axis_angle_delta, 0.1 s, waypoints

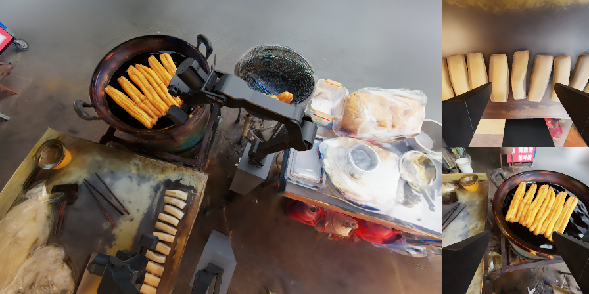R 353 -249 334, 77 -1 -63, -1 -100 0, 86. L 256 300 55, -2 -1 -100, 12 -99 0, 86. Camera 63 31 875, 14 -31 -94, -92 -40 0

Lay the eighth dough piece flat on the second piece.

right position: 0.0 0.0 0.0
left position: -0.1 0.1 -0.7; rotation: 0.53 0.83 0.15 0.3; gripper: 4.0
